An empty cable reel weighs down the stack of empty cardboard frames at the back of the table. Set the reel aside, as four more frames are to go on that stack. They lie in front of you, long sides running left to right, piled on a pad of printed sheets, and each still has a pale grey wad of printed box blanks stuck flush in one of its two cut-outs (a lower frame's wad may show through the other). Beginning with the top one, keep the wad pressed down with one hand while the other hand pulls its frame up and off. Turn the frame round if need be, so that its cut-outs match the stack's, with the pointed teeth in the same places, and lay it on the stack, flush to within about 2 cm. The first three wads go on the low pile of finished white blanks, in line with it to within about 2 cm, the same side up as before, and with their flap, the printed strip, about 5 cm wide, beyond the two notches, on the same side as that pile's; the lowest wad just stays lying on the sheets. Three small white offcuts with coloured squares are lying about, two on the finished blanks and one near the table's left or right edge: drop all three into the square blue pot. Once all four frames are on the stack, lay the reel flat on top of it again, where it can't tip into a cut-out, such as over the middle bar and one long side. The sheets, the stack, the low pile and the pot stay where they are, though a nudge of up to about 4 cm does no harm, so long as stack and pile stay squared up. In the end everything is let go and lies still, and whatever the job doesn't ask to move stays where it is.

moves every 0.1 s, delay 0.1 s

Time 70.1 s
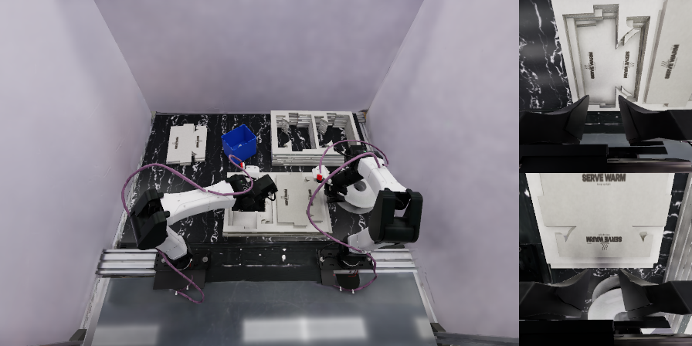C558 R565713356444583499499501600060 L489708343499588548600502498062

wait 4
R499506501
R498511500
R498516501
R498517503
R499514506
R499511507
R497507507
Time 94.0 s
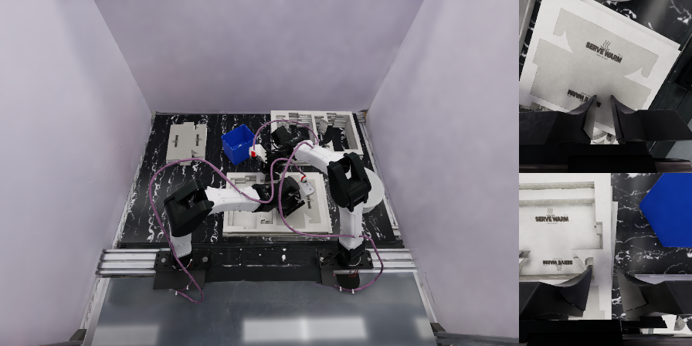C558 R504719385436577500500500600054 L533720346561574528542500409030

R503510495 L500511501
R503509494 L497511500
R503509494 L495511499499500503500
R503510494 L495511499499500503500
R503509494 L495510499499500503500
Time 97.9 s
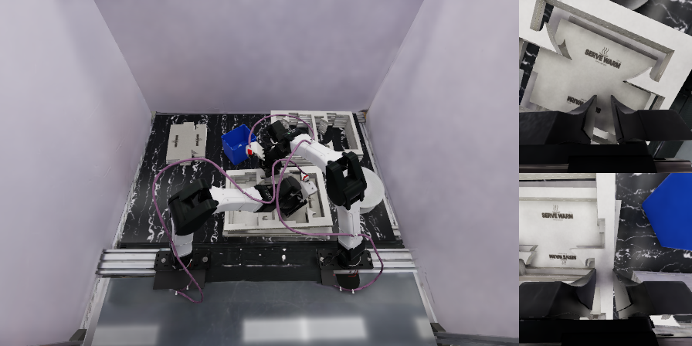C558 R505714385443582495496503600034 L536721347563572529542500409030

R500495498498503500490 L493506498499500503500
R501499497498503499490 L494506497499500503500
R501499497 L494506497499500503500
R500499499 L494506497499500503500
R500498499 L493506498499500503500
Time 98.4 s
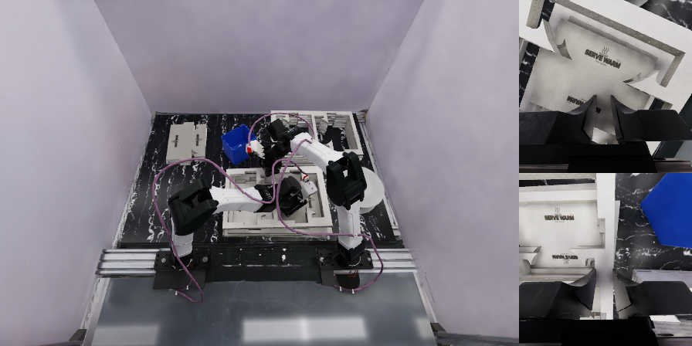C558 R505713384444583495499505600034 L536721347563572529542500409030

L493506498499500503500
L493506498499500503500
L493506497499500503500
L494506497499500503500
L493506497499500503500
L493506498499500503500
L493506498499500503500
L493506498499500503500
L491488497500500501500
L489471496501500499500
R500498500 L481443493502500497500
R500497500 L474416490503499495500
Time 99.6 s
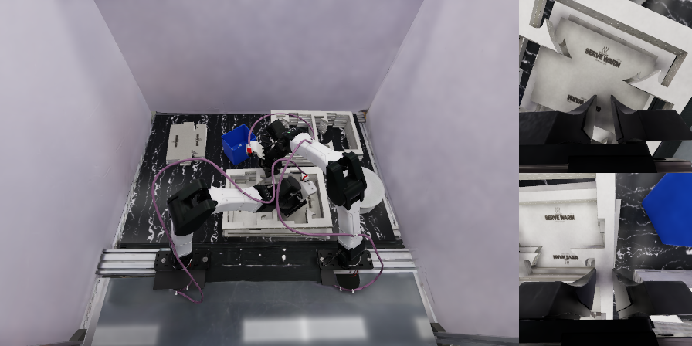C558 R505713384444583495499505600034 L534721346561574528542500409030

R500491501500499502490 L473392494506498489500
R500485501 L476373500509496483500
R508467505499505504490 L474371507510494482500
R514449509500511506490 L468380512509492483500
R523436514502521508490 L461393513507490487500
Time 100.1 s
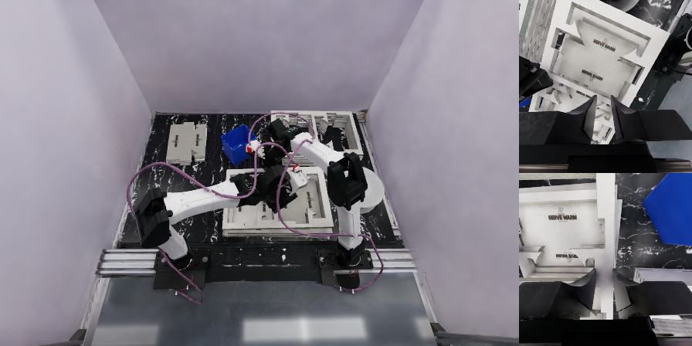C558 R506711383444583495500506600034 L520693341561574529543500409030

R533431519502530510490 L457402512506490490500
R534447519501536509490 L458406510505491491500
R533469518500539508490 L458408508505491491500
R529492518498541506490 L466424507505492492500
R525502522499542506490 L473441504505494493500
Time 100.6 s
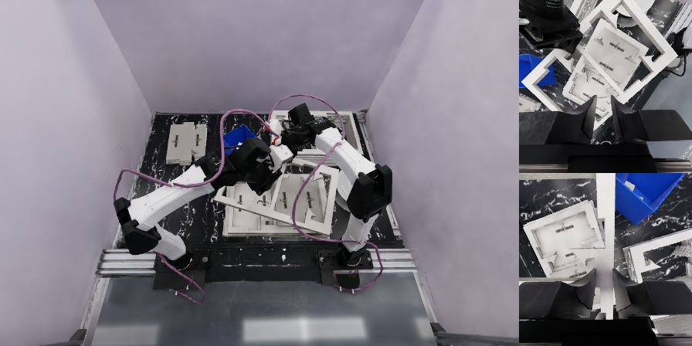C558 R518689386439577518532503595034 L505665345558573536552500414030

R524499530502543506490 L485460502505496493500
R524493534506544507490 L493471504506497492500
R525488536508545507490 L500472507507498490500
R525488536508545508490 L505469510508498488500
R526489537507546508490 L506468511509498487500
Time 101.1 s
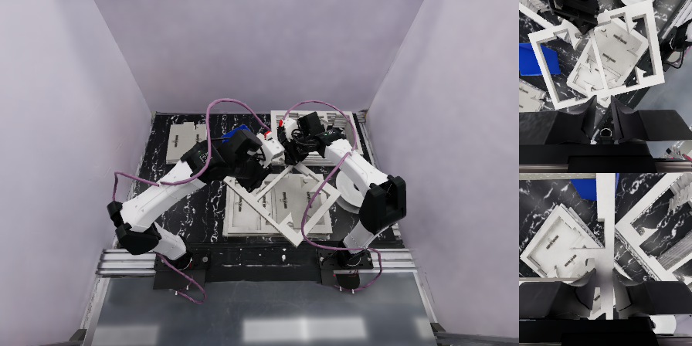C558 R528691387453578542571506570034 L498660343554577534554500416030

R526491537507546508490 L507467511509498487500
R527491537508546508490 L508468510509498487500
R528490536509546508490 L509469509509499487500
R529488536510546508490 L508475507508499489500
R529486536510547508490 L508484506506499493500
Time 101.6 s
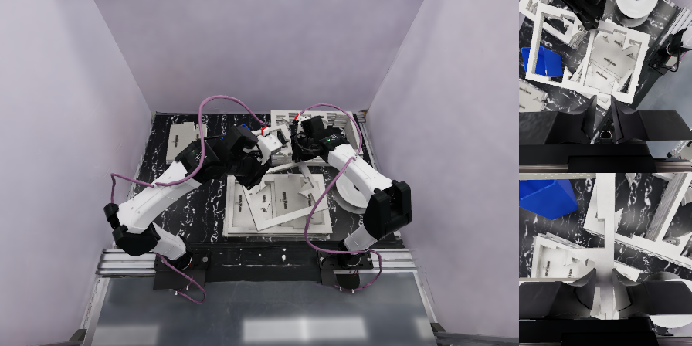C558 R538692391477578559596507529034 L498656344558572538555500416030

R529485536510547508490 L507492506503499496500
R530486535510547508490 L506499505
R531487535509547507490 L504503502
R531487536508548506490 L503505501
R531489538508548506490 L502506501
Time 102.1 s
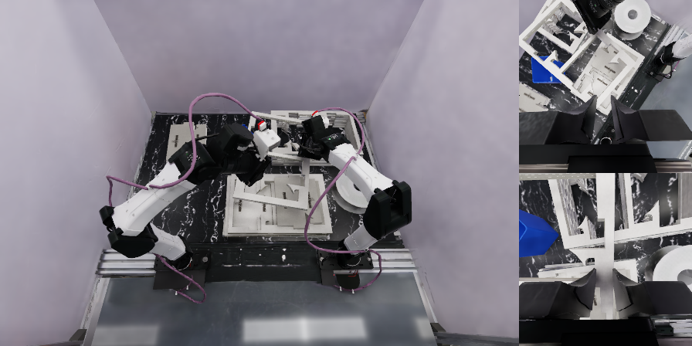C558 R548690394505576565598510481034 L499651345563566542555500417030

R531493535508548505490 L501506500
R533495532508548505490 L501504500
R534495531508548504490 L499502499
R535495531508548504490 L499501499
R536496531509548503490 L499501499
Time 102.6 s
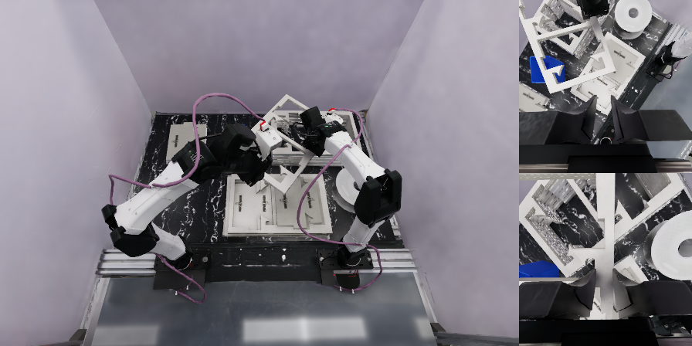C558 R556689399531578555577513437034 L500652346562567541555500417030

R537499529509548502490 L499501499
R538501526508548501490 L499501499
R538502525508547501490 L499501499
R539503523508547500490 L499501499
R539513521505542498490
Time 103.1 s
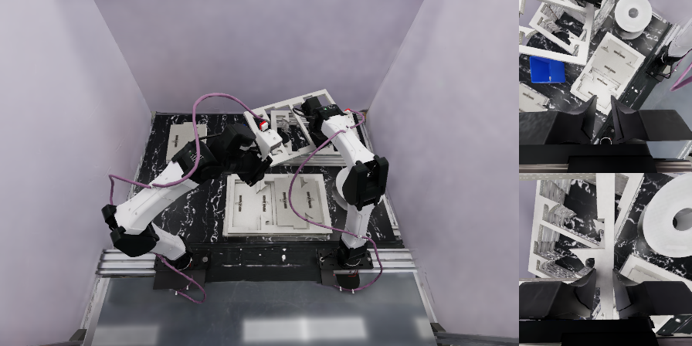C558 R565689404549581534535517408034 L500652346562567541555500417030

R537523518502537496490
R532533515498526493490
R525538512496517492490
R519531512497509492490
R515521514500505493490
